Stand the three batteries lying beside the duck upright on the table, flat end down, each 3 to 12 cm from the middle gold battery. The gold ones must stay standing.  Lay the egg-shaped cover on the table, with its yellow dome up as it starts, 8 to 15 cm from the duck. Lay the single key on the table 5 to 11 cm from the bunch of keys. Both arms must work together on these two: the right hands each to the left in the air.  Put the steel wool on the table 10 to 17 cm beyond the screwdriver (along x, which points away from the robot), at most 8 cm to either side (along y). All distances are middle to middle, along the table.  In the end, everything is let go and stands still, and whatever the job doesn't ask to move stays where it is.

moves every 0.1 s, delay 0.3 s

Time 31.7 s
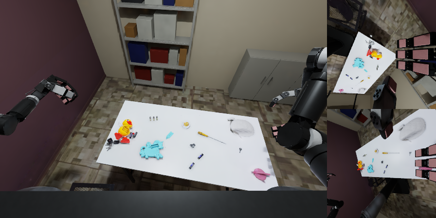C551 R639649360512578562477563426103e617617307 L379639378575503566547427451050e341642253 E500550

R500518500e500519502 L500518500e499521503
R500518500e500518501 L500518500e500518501
R500517500e500517500 L500518500e500517501
R500516499e500518502 L500517499e498519503
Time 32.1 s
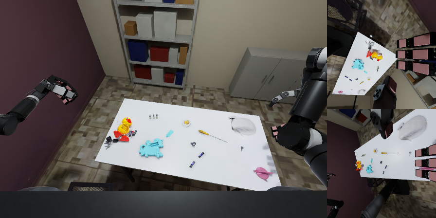C550 R643648366511578562478563425103e622617313 L383638382574503567548427451050e346642256 E500550

R500518500e500519502 L500517500e499521503
R500518501e500518501 L500517500e500519502
R500517500e500517501 L500517500e500517501
R500517500e500517500 L500518500e500517501
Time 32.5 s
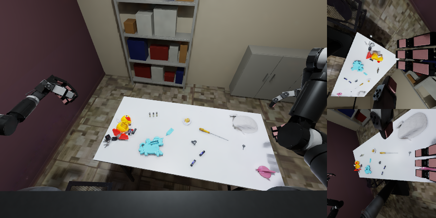C550 R638644364512578562477563426103e616613311 L378634384575504566547427451050e339638258 E500550

R500517500e500518502 L500517500e499519503
R500518500e500520502 L500518500e499521503
R500518500e500518501 L500518500e499518501
R500518500e500517500 L500517500e500517501
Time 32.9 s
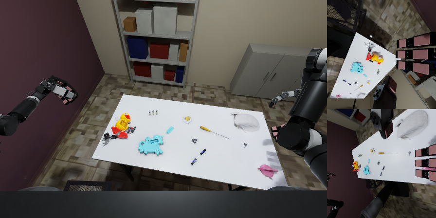C550 R641645366511578562478563425103e619613313 L380635382574503567547427451050e343638256 E500550

R500516499e500518502 L500517500e499519503
R500518500e500519502 L500518500e499521503
R500518501e500518501 L500517500e500518501
R500517500e500517501 L500517500e500517501
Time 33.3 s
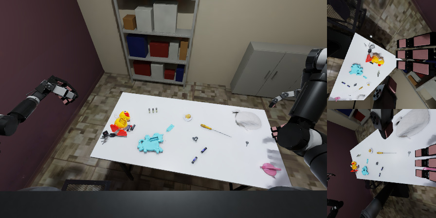C551 R637650360512578562477563426103e615619308 L377641381575504566547427450050e338643255 E500550

R500516499e500518502 L500517500e498519503
R500518500e500519502 L500518500e498521503
R500518500e500518501 L500518500e500519501
R500518500e501517501 L500518500e500518501
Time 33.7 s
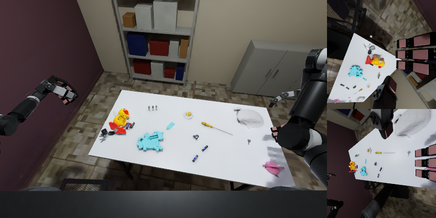C550 R639646364512578562477563426103e617615311 L379636383575504566547427451050e341639257 E500550

R500517500e501516501 L500517500e500517501
R500517501e500516501 L500517500e500517500
R500517500e500517502 L500517499e499519503
R500518500e500519502 L500518500e499521503
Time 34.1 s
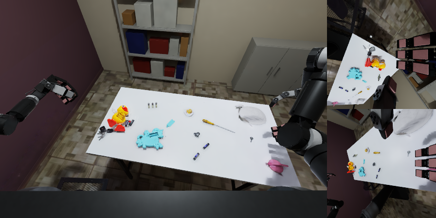C551 R640646362512577562477563426103e618615309 L380636382575503566547427450050e341640257 E500550

R500517500e500518501 L500518500e500518502
R500517500e500517500 L500517500e500517501
R500517499e500518502 L500517500e498519503
R500518500e500519502 L500518500e499521503
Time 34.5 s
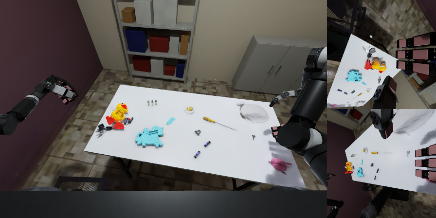C550 R640645362512577562477563426103e618613310 L380635382575503566547427450050e341638257 E500550

R500518501e500518501 L500518500e500519501
R500517500e500517500 L500517500e500517501
R500511500e500511500 L500511500e500511501
R500505500e500506502 L500505500e498507503
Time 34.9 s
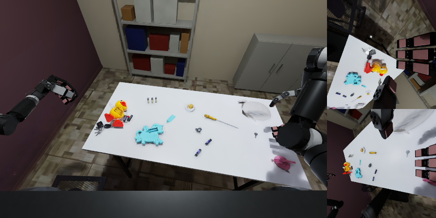C551 R642645360513578562476563426103e619613308 L381635383576504565546427450050e341638258 E500550

R500504500e500504501 L500504500e500505501
R500503500e500503500 L500503500e500503501
R500503500e501503501 L500503500e499503502
R500503499e500503501 L500503500e499504502
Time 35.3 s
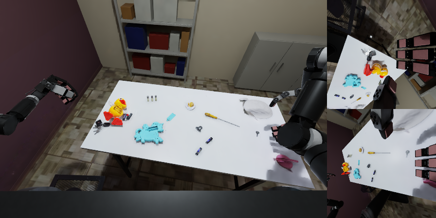C551 R644645365512578562477563426103e622614313 L384635385575504566547427451050e345639260 E500550

R500503500e500504502 L500503500e499505502
R500503500e500504502 L500503500e499506503
R500503500e500505502 L500503500e499506503
R500503501e501504501 L500503500e500505501
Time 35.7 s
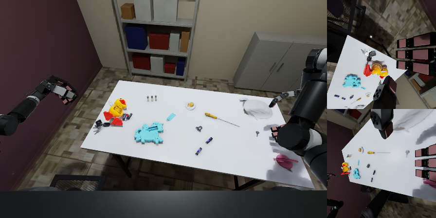C551 R644646365512577562477563426103e622614313 L384636385575503566547427451050e346639259 E500550

R500502500e500502501 L500502500e500503501
R500503500e500503501 L500503500e499503501
R500503500e500504501 L500503500e499504501
R500503499e500504502 L500503500e499505502
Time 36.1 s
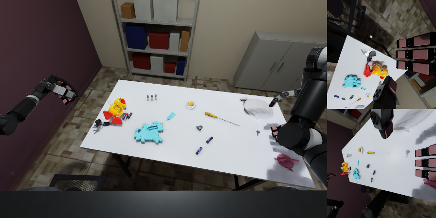C551 R644645365512577562477563426103e622614313 L384635385575504566547427451050e345639259 E500550

R500503500e500505502 L500503500e499506503
R500503500e500505503 L500503500e498506503
R500503500e500503501 L500503500e500504501
Re500500500 Le500501500
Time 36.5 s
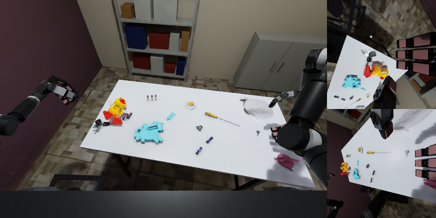C551 R644646365512578562477563426103e622614313 L384636385575504566547427451050e346639259 E500550

Re500500501 Le500501501
Re500500501 Le500501501
Re500500501 Le500500501
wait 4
R491505506
R481510511
R480517510
R484524508
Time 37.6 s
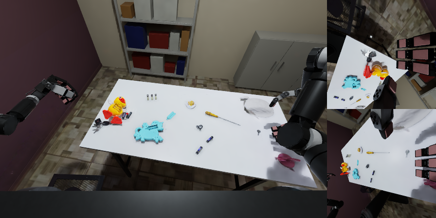C551 R639643362512577562477563426103e616611309 L379633381575504566547427451050e340636256 E500550

R491526503
R497526500
R499519500
R500511499
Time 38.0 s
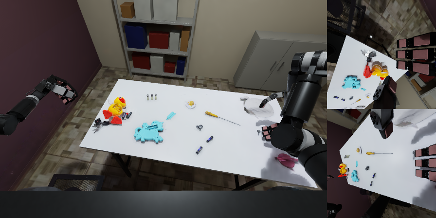C551 R632651367512577562477563426103e611612309 L379633381575503566547427451050e340636256 E500550

R500505499
hold
hold
hold
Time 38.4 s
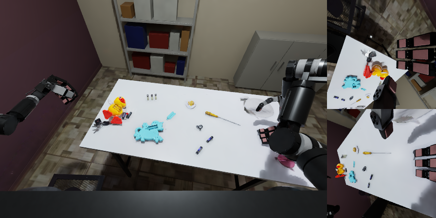C551 R631657366512577562477563426103e611615307 L379633381575503566547427451050e340636256 E500550

R503501497499494500500
R506501494499488500500
R509501493500485500500
R510501492500483500500
R511501491500484500500
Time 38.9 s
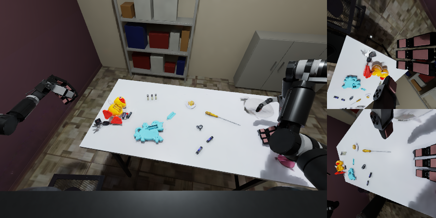C551 R632658365507578562483562424103e611616306 L379633381575504566547427451050e340636256 E500550

R511500491500485500500
R507501495500491500500
R507501495500491500500
R510500492500486500500
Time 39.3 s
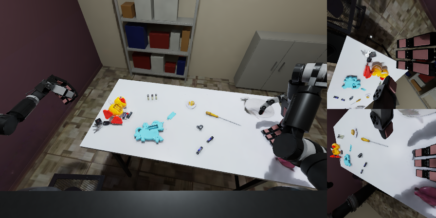C551 R636658362490578562503562422103e615620303 L379633381575504566547427451050e340636256 E500550

R508501495501490499500
R508501495500491500500
R510501492500487500500
R509501494501490500500
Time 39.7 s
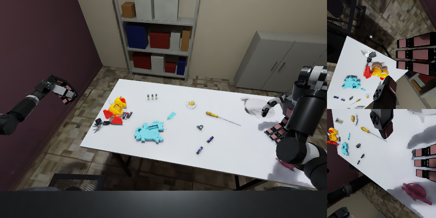C550 R639660362480578559517562423103e619625304 L379635384575504566547427451050e340638259 E500550

R509501494500490500500
R511500493500487500500
R509500494500490500500
R510501494500490500500
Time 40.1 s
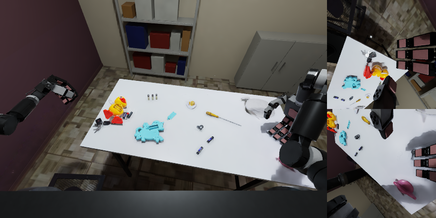C550 R643660360469578555530562428103e622627301 L379635384575504566547427451050e340638259 E500550

R511501493500487500500
R510501494500490500500
R510501495500490500500
R512501493500488500500
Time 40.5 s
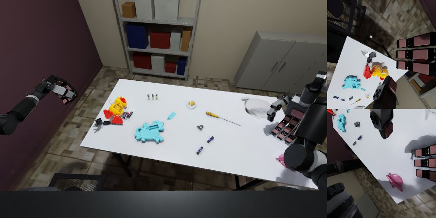C550 R647660357459578548543562435103e626628299 L379635384575504566547427451050e340638259 E500550

R511501494500489500500
R511501494500489500500
R512500494500489500500
R512500494500490500500
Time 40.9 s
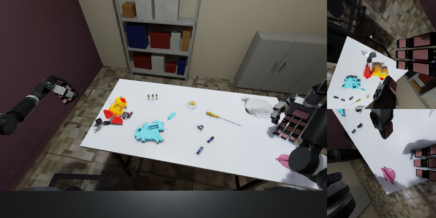C550 R652660354451578539554562444103e630630296 L379635384575504566547427451050e340638259 E500550

R512501494500489500500
R512501495500488500500
R512501495500489500500
R512501495500489500500
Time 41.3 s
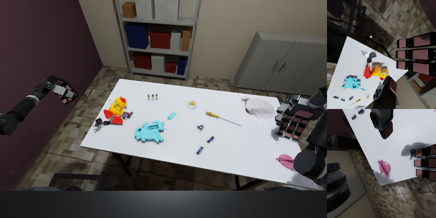C550 R657660351445578530564562454103e634630294 L379635384575504566547427451050e340638259 E500550

R513501494500489501500
R512501495500489501500
R513501495500489500500
R513500495500489500500
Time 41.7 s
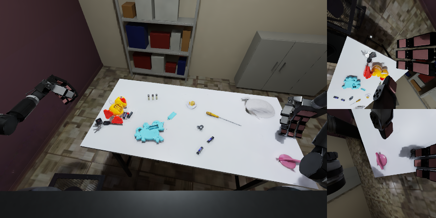C550 R662660349440578519571562467103e638631292 L379635384575504566547427451050e340638259 E500550

R513500495500489500500
R513501496500489500500
R513501496500489500500
R513501496500489500500
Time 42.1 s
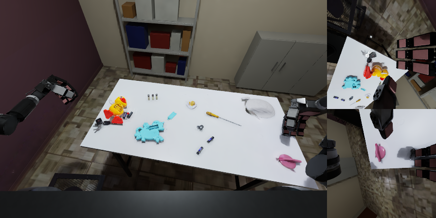C550 R668660347438578508576563481103e643630290 L379635384575504566547427451050e340638259 E500550

R507501498500494500500
R507500498500494500500
R511500497500490500500e512498494
R511501497500491501500e513498494
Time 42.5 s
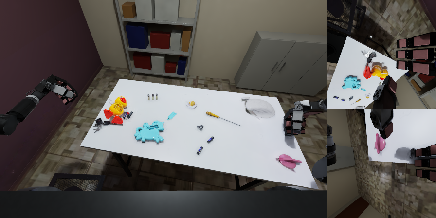C550 R673660346437578498578563494103e647630288 L379635384575504566547427451050e340638259 E500550

R510501497500493500500
R508501497500494500500
R508501497500494500500
R507500498500494500500
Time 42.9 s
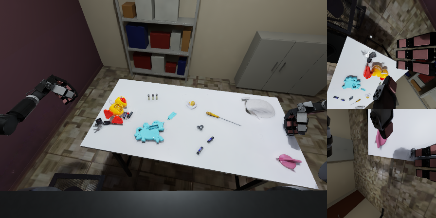C550 R677660345438578489578563504103e651629286 L379635384575504566547427451050e340638259 E500550

R503500499
hold
R501496500
R501492500
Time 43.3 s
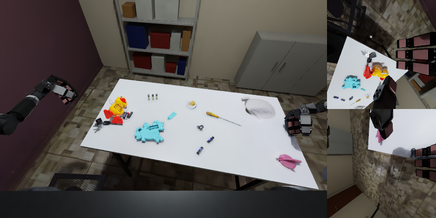C550 R680660344439578484577563511103e653628285 L379635384575504566547427451050e340638259 E500550

R499487507
R498484514
R499491510
R500498503
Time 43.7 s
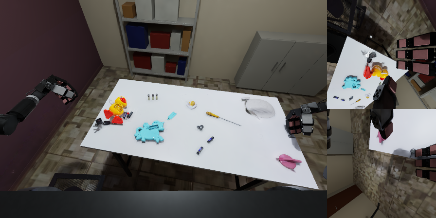C550 R680657344439577484577563511103e653627286 L379635384575504566547427451050e340638259 E500550

hold
hold
hold
hold
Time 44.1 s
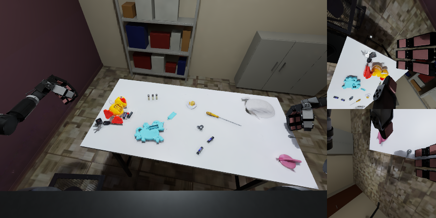C550 R680654347439578484577563511103e653625289 L379635384575504566547427451050e340638259 E500550

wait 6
R499504489
R497507478501501500500
R498512484
R500517493
R500513497
R501507499
R504504500
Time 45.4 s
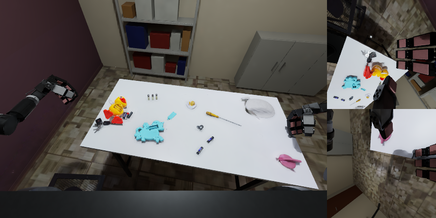C550 R679658341439578485577563511103e653629284 L379635384575504566547427451050e340638259 E500550

R506502499
R506500499
R506500499
R506501499
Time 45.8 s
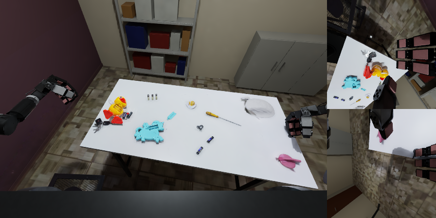C550 R680660341439578485577563511103e653630283 L379635384575504566547427451050e340638259 E500550

R506501499
R504499499
R502498500
R501493503
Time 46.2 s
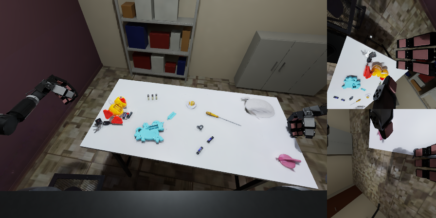C550 R683660341439578485577563511103e654629282 L379635384575504566547427451050e340638259 E500550

R500487505
R499485508
R499486511
R499492507
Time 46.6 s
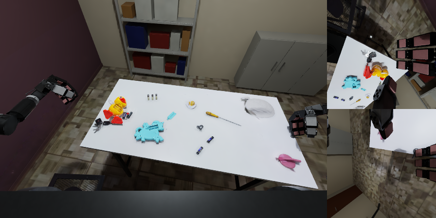C550 R684658341439578485577563511103e655628284 L379635384575504566547427451050e340638259 E500550

R500498501
hold
hold
R503504502502505502485
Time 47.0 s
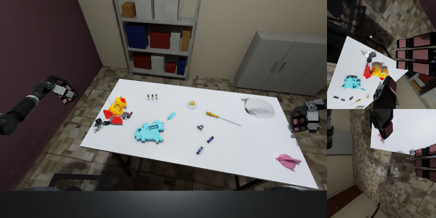C550 R683653344439578485577563511103e655625288 L379635384575504566547427451050e340638259 E500550

R507508503505510505485
R512512502507515508488
R515516503509520510487
R516517504510521510489
R515517503509521510487
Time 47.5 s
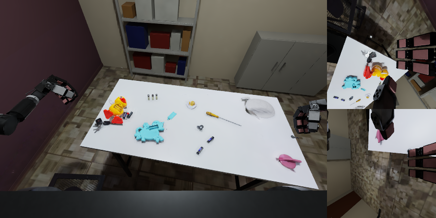C550 R685656346433575497574567506081e656626286 L379635384575504566547427451050e340638259 E500550

R515516503509521510489
R515516503510521510487
R515517503510520510488
R515518503509520510487
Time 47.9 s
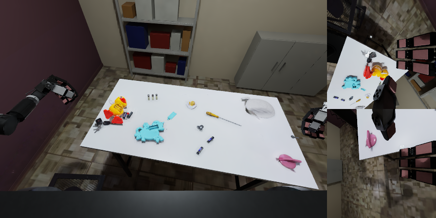C550 R693662348427561531563578494056e656629279 L379635384575504566547427451050e340638259 E500550

R515517503509521511489
R514517503510521511487
R512518503509520509500
R510518503508518509500
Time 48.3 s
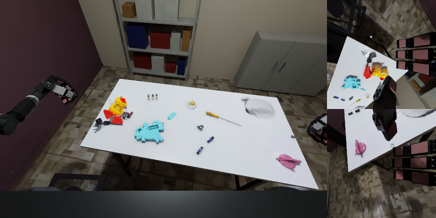C550 R700669350435543563546588489030e654634273 L379635384575504566547427451050e340638259 E500550

R504520503507514507500e487511490
R497522503505510505500e485511490
R490525502502505503500
R484526503
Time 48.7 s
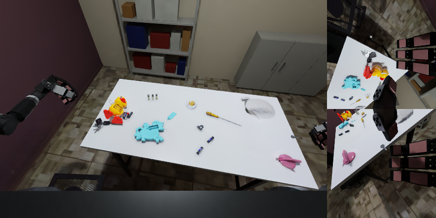C550 R705676352452524584530595490024e648638270 L379635384575504566547427451050e340638259 E500550

R486520502
R489515501
R494508501
R498502500
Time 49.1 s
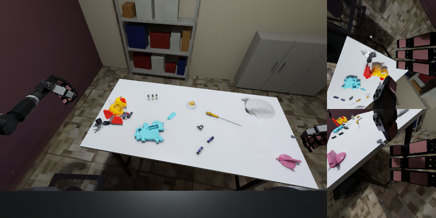C550 R701686353457519588526596491024e641642267 L379635384575504566547427451050e340638259 E500550

hold
hold
R497501501
R494501501
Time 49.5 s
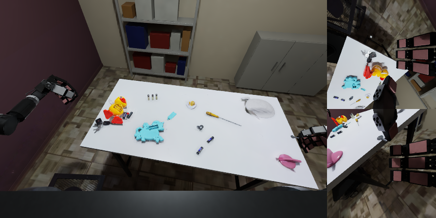C550 R698689354457519588525596491024e639643266 L379635384575504566547427451050e340638259 E500550

R492501501
R491501501
R492501501
R493501501
R496500501
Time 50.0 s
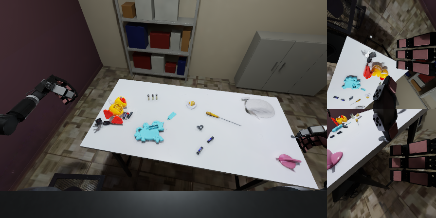C550 R696689354457519588525596491024e637644266 L379635384575504566547427451050e340638259 E500550

hold
hold
hold
R500501500500501500486
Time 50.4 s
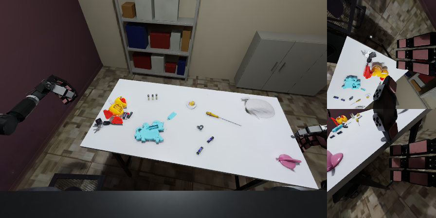C550 R693689354457519588525596491024e635645266 L379635384575504566547427451050e340638259 E500550

R500501500500501500486
hold
hold
hold
hold
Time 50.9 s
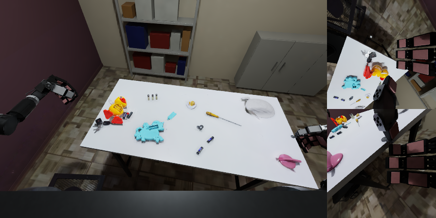C550 R693689354458519589525596491009e634645266 L379635384575504566547427451050e340638259 E500550

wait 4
R500497500
R499494500
R499494500
R499495500
R500497500
R500500500
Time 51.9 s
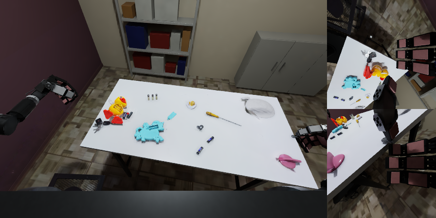C550 R693688354458519589525596491009e634645266 L379635384575504566547427451050e340638259 E500550

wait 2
R500489501 L513498498497501496500
R501478501 L527496496494503492500
R498466501 L545492493491505488496
R494457502 L558490491488506485500
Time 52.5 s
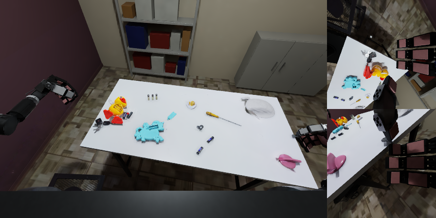C550 R693686354458519589525596491009e634645267 L380635384575503566546426452050e341638261 E500550

R482455503503497497500 L562488492488506483500
R471455503506495495500 L561488492488506483500
R455469501512491492500e474515477 L561490491488507484495
R443481501518487488500e461522459 L562491491487507484495
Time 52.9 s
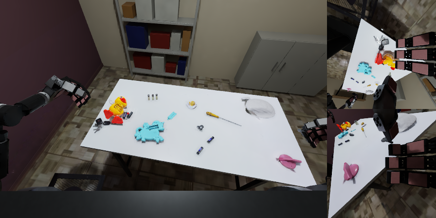C550 R690669355457519588526596492008e634644268 L401632381580498560526411462046e350639271 E500550

R439489498518486488500 L562493491487507484500
R439487499519485488500 L562494490488507483500
R438487499519485488500 L562496490488507483495
R438488499519486488500 L562498490488507484495
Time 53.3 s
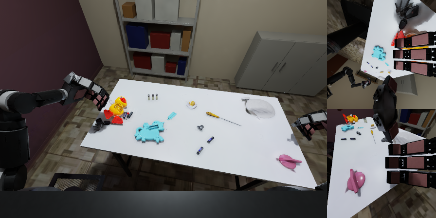C550 R669656356445507583539590518008e622649259 L428628377584488553498402480040e364638283 E500550

R437487500519486488500 L562500489488507484500
R437486500519485489500e477500466 L561501489488507484500
R437485500519485489500e479498475 L561503489488507484495
R437487499518485488500 L562504489488507484495
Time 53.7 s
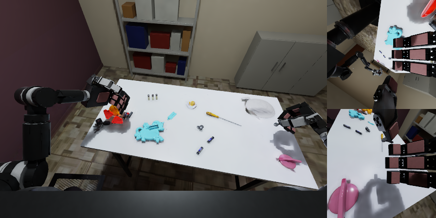C550 R643649356427498569549568554009e605652242 L456627372584475548472404500035e380639287 E500550

R437485500519485489500 L563505489488508483500
R438483501519485490500 L562505489488508483500
R438483501519485490500 L559505489489506485500
R439484501519485488500 L556505490489506486500
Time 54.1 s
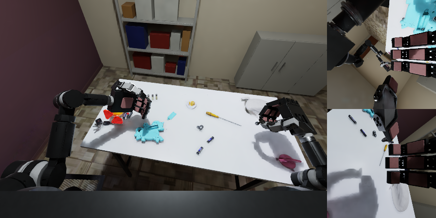C550 R615642356413497548544537582009e594651233 L483628368581462544450416521029e397639287 E500550

R439483501519485488500 L539503493492505490500
R440483501519485488500 L523501496495503493500
R439484501519485488500 L511501498498501497500
R439483501519485487500e505502519 L503500500
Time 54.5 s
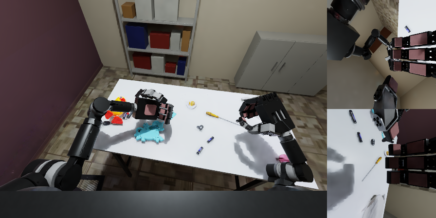C550 R588635356404504526527503596009e586650237 L507630364576452544436434539029e411637286 E500550

R439483501519484487500e508502523
R440484501519484487500
R440483501519485488500
R440483501519485487500
